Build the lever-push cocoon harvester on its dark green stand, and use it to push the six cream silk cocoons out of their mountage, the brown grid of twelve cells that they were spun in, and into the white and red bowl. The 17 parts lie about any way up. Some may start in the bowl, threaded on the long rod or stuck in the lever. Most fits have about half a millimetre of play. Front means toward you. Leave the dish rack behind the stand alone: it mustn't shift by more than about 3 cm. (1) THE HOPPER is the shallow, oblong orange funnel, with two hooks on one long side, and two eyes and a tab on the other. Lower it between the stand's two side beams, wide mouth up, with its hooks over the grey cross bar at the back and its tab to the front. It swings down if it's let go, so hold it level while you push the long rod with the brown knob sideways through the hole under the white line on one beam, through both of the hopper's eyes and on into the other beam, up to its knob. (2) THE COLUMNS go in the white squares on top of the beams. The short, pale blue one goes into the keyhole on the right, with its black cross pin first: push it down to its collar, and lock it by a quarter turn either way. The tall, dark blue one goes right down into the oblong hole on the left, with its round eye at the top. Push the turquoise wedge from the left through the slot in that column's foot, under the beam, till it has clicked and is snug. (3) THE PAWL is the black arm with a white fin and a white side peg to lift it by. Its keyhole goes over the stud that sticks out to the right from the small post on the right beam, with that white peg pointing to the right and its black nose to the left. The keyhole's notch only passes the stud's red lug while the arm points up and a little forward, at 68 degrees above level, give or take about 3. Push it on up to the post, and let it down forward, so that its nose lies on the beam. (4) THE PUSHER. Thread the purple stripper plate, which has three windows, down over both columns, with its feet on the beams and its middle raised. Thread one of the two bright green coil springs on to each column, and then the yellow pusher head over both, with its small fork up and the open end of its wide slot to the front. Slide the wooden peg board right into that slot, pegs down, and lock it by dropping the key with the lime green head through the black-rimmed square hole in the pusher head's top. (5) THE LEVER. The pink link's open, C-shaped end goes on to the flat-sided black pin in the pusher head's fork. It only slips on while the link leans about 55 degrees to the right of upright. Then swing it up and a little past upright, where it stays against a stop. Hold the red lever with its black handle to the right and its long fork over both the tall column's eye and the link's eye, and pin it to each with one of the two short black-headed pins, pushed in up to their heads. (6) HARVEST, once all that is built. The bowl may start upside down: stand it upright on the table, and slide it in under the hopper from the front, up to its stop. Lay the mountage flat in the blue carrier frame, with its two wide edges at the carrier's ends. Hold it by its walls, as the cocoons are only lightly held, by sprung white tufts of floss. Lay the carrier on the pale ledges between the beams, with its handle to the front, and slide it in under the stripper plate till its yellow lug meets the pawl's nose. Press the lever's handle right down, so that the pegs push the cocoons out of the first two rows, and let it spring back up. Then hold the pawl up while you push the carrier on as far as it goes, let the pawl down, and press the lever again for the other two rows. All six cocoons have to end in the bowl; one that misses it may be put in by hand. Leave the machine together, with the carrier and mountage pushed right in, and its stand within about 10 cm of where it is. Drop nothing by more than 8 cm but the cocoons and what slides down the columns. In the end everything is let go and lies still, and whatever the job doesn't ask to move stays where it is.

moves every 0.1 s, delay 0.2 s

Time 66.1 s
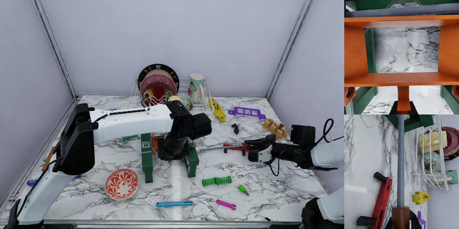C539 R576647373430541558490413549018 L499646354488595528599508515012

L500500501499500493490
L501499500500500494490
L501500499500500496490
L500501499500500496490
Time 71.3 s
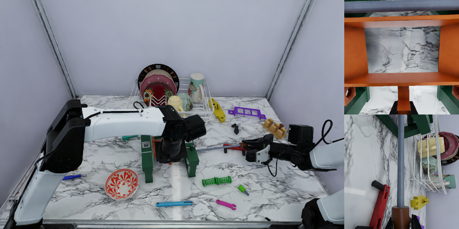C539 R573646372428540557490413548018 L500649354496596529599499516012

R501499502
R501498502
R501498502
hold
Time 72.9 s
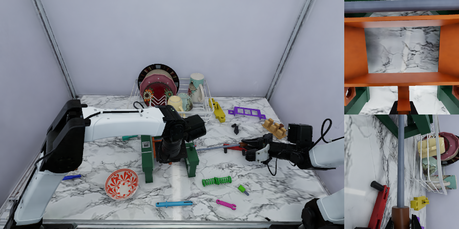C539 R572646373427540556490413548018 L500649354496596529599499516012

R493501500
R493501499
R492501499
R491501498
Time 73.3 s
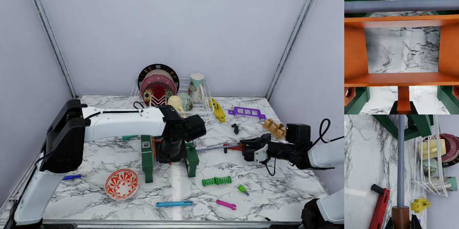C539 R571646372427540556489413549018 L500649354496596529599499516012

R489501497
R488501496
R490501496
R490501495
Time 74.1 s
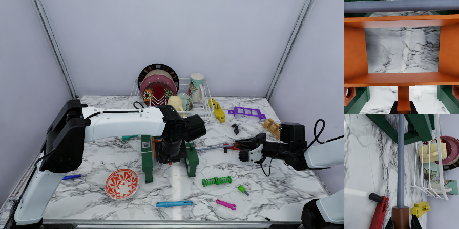C539 R566646372427541555488413549018 L500649354496596529599499516012

R490501495
R489500495
R491500495
R490500496501501502490
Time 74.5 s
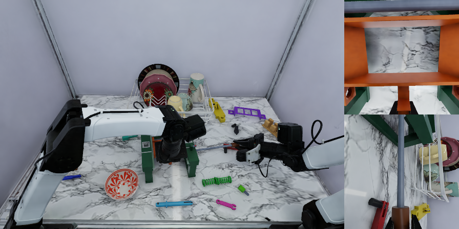C539 R564646372428541555488414549018 L500649354496596529599499516012

R489499495
R487499495
R488499496
R488499496
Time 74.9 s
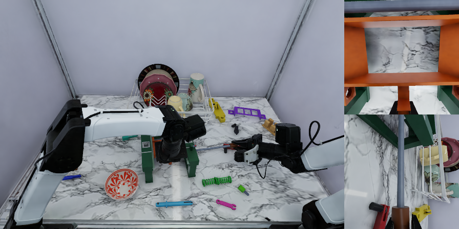C539 R562646371428541555489414550018 L500649354496596529599499516012

R487498496
R486498495
R488498496
R488498496
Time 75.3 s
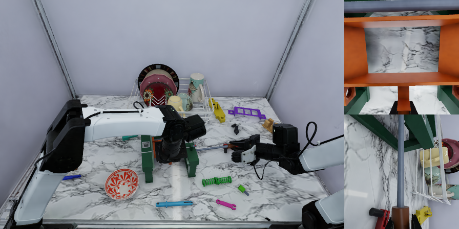C539 R560646371428541555489414550018 L500649354496596529599499516012

R487498496
R486497496503500501490
R488497496503500501490
R488497496503500501490
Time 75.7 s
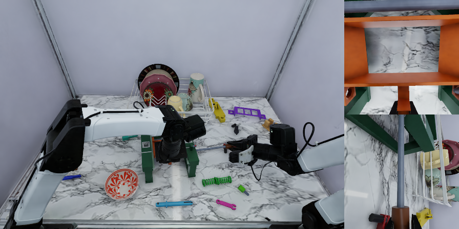C539 R557646371428541555489414550018 L499649354496596529599500515012

R487497496503500501490
R485497495503500502490
R487497496503500502490
R490497496503500502490
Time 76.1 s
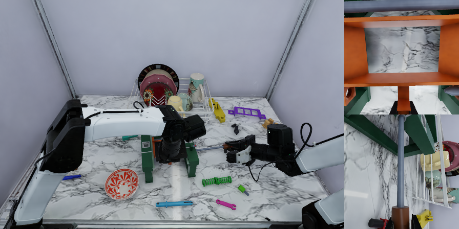C539 R555647370428542555489414551018 L499649354496596529599500515012

R494497496
R496497496
R496497497
R496497496
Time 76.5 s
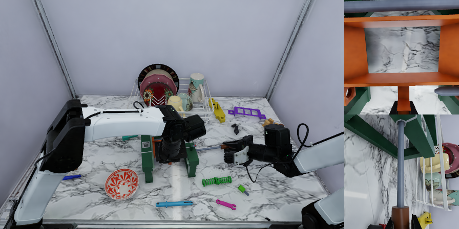C539 R553647370428541555489414550018 L499649354496596529599500515012

R496497497
R497497498
R497497498
R498497499
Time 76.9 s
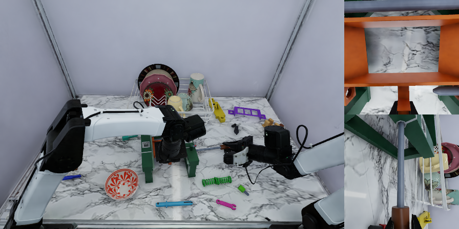C539 R553647370428540557490413549018 L499649354496596529599500515012

R498497499
R498497499
R498497499
R498497499
R498497499
R498497499
R498497499
R498497499
R498498499
R498498499
R498498499
R498498499
R498498499
R498498499
R498498499
R498498500
R495498499
R492498498
R490498498
R490497498
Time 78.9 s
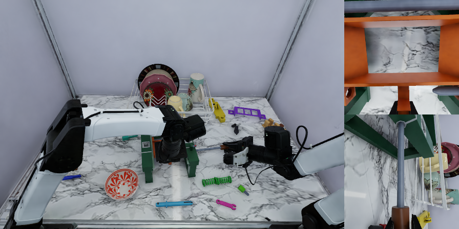C539 R553647369428540557491413549018 L499649354496596529599500516012

R488497498
R487497498
R485497498
R486497499
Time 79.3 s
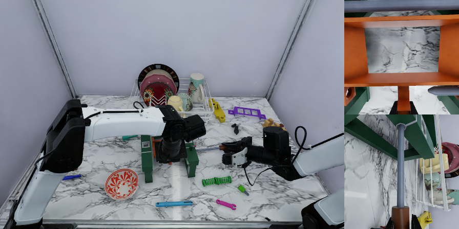C539 R552647369429540557491414550018 L499649354496596528599500516012

R486497499502497500490
R485496499502497500490
R484496499502497500490
R485496499501497500490
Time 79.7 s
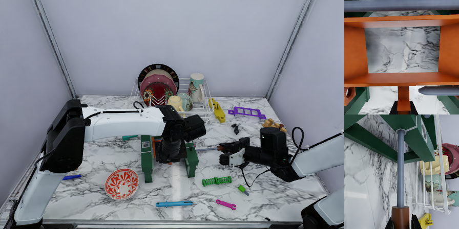C539 R550647368429540557491414550018 L499649354496596528599500515012

R484496499502497500490
R483496499502497500490
R481496499502497500490
R500500500500500500490 L500500500
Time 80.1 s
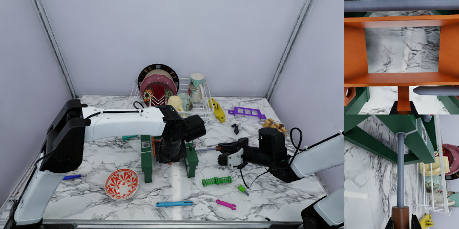C539 R548647368429540558492414550018 L499649354496596528599500515012

R500500500
hold
hold
R498499498501499500490
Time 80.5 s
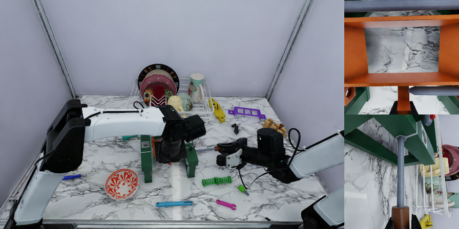C539 R547647368429540558492414550018 L499649354496596528599500515012

R495497497 L500500501
R494497497502498500490 L499501501500501500490
R492497497
R489497496
R486497496
R500500500500500500490 L500500500
R500500500
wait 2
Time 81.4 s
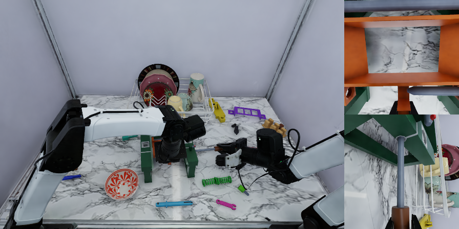C539 R547647368429540559492413549017 L499649354495596529599500515012

R502500501500501499490
R505499502501502498490
R505499502
R502499501501501499490
R499498499
R497498498501499499490
R494497497
R494497497
R492497497
R489497496501499500490
R500500500500500500490
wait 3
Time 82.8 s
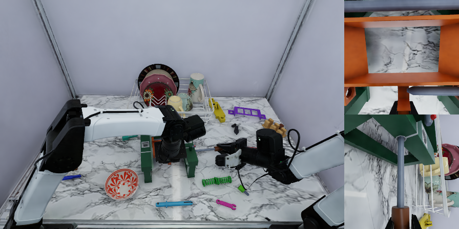C539 R547647368430540559492413549017 L499649354495596529599500515012

R502500500500500500490
R505499501500501499490
R508499502501502498490
R509499502
R506499501
R500500500500500500490
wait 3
R500500500500500500515
R500500500500500500515
R500500500500500500514
R509506505499505497500
R514510509498508494500
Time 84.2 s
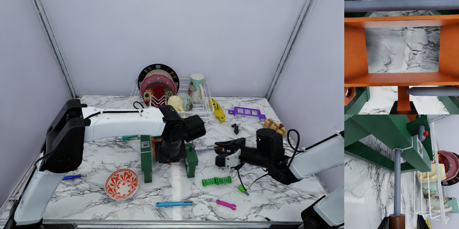C539 R544645366425536555493412548031 L499649354495596529599500515012

R514511509498508494500
R513511508498508494500
R511510508499507495500
R509508507500506496500
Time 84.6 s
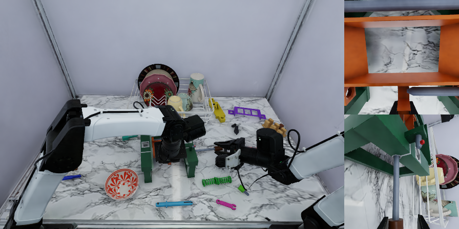C539 R544644365424536554493413548031 L499649354495596529599500515012

R512505506500504497500
R515504505500502498500
R517503503
R515501500
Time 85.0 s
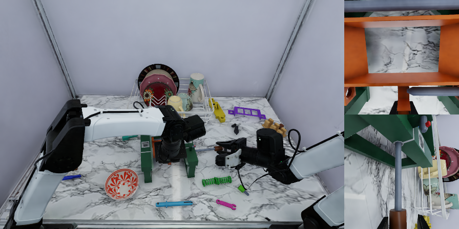C539 R547646368429539559493413549031 L499649354495596529599500515012

R509500495500496500500
R504501492499495501500
R501502491495493503500
R501502491490491506500
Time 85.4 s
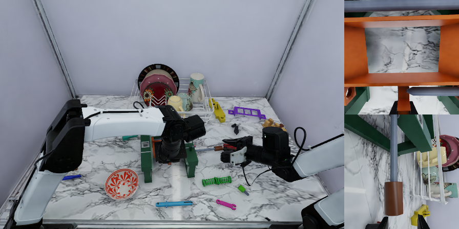C539 R553646371433540563493413549031 L499649354495596529599500515012

R502501491488490508500
R498497493485488511500
R494493493483486513500
R491492493480485515500
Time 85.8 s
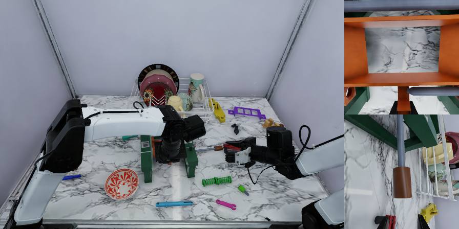C539 R557648370431543558495417556031 L499649354495596529599500515012

R492496490477485516500
R491502486474485516500
R490503484473485517500
R489501484473485517500
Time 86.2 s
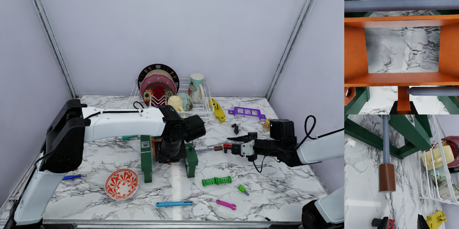C539 R558646372422543546498425566031 L499649354495596529599500515012

R490499485473486518500
R491497486473486518500
R492496485473487518500
R492496485479489515500
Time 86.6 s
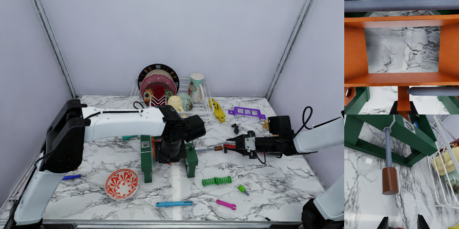C539 R557647371414541530500441580031 L499649354495596529599500515012

R493495485486491512500
R493495486491493509500
R494495490495494507500
R495495493496495506500
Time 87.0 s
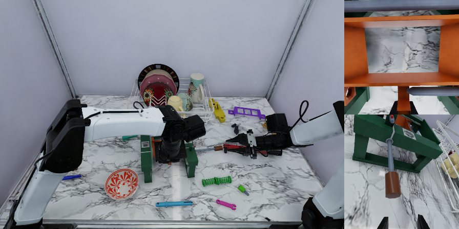C539 R557647370409538519500455589031 L499649354495596529599500515012

R495495494497496506500
R496495495497496505500
R497496496498497504500
R498497498499498503500
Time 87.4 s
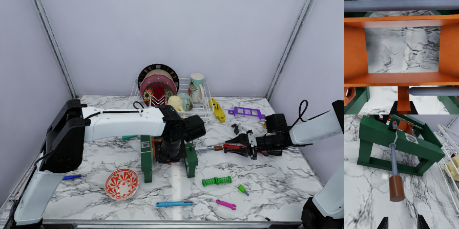C539 R556647368408536515499458591031 L499649354495596529599500515012

R499499499
hold
hold
hold
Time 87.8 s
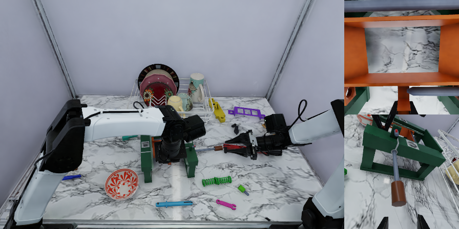C539 R555646368406533512498459591031 L499649354495596529599500515012

hold
R500501501501501498468 L501499497
R499501502501501498468 L503498495
R497502501501501498483 L503497494499501499490
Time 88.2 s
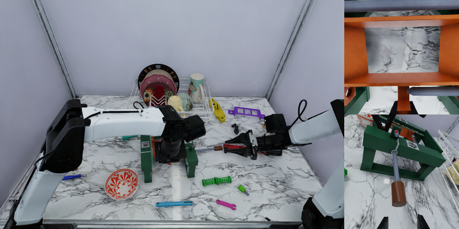C539 R555646368406532512498459591024 L499649354495596529599500515012

R497502501 L503497493
R495502500 L504496491498502499490
R493503498 L504495490498503498490
R490504497498501498500 L505495489498503498490
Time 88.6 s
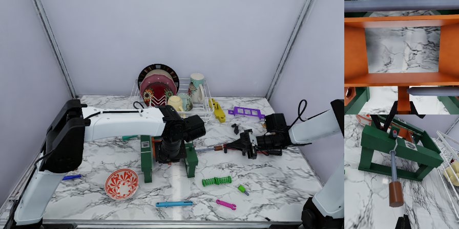C539 R555645368406532513498457590000 L499649354495596529599500515012

R489505496498501497500 L505494488497503498490
R492505497498502497500 L505494488497503498490
R492505498499502497500 L505494488497503498490
R492505498499502497500 L505494488497503498490
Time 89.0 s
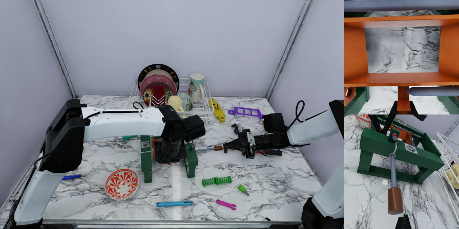C539 R553645368406531512498457590000 L499649354496596529599500515012

R492504498499502497500 L505494488497503498490
R491504497499502497500 L504494489497503498490
R490504496499502498500 L504494490497503498490
R490504496 L504494490497503498490
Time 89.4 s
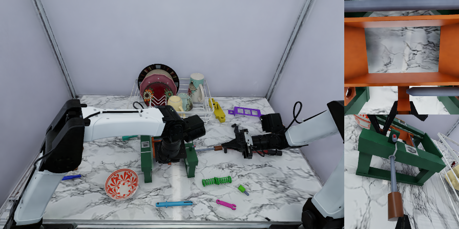C539 R551645368406532513498457590000 L499649354496596529599500515012

R490503497 L504494490497502499490
R491503499499502497500 L503494491498502499490
R491504498499502497500 L503495491498502499490
R490505497499502497500 L503495492498502499490
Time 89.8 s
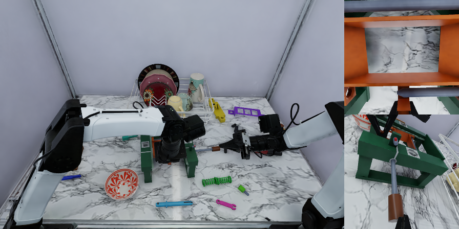C539 R548645368406531513498457590000 L499649354496596529599500515012

R488505496499502497500 L503496492
R500500500500500500500 L500500500500500500490
hold
hold
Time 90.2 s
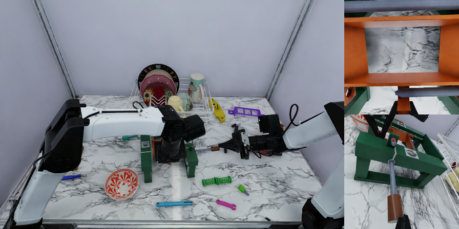C539 R548645368406531513499458591000 L499649354496596529599500514012

hold
hold
R499502499499500499500 L500499503501500500490
R500505498499501497500 L500499506502499499490
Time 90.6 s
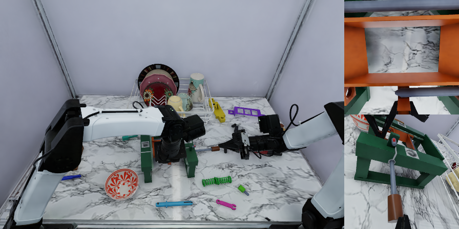C539 R548645368406531513499458591000 L499649354496596529599500514012

R500506498499501497500 L500498507
R499506498499501497500 L500499507
R498506498499501497500 L500498507
R495506497498501497500 L500498507
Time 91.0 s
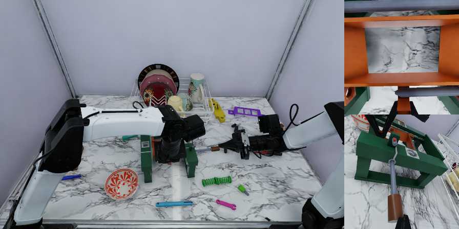C539 R548645368406531513498458591000 L499649354496596529599500514012

R492506497498501497500 L500498507
R492506497498501497500 L500498507
R490506497499501497500 L500498507
R487506496499501497500 L500498507
R500500500500500500500 L500500500500500500490
hold
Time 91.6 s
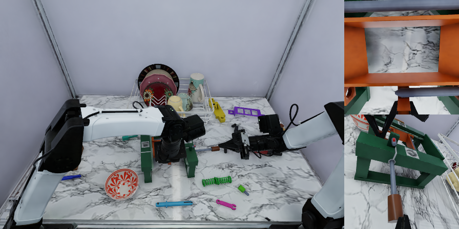C539 R548645368406531513499459591000 L499649354496596529599500514012

hold
hold
hold
R498499498499499500500
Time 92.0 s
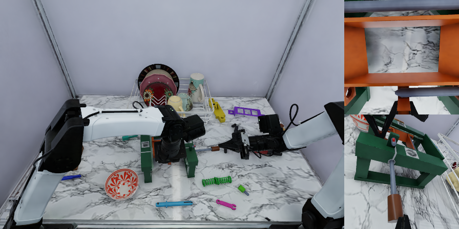C539 R548645368406531513499459591000 L499649354496596529599500514012

R497498496499498501500
R496498495499497501500
R495497494499497502500
R493497494499497502500
